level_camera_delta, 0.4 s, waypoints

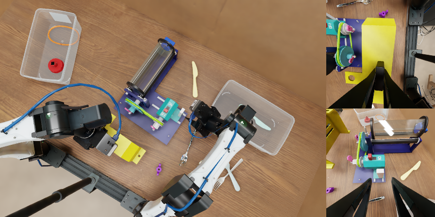R 106 796 106, -62 67 42, 58 1 82, 44. L -205 740 22, 21 96 -18, -56 -3 -83, 15. Camera 959, 0 99 16, 100 0 0

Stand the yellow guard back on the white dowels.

R500500500500500500501 L583504530503500497498
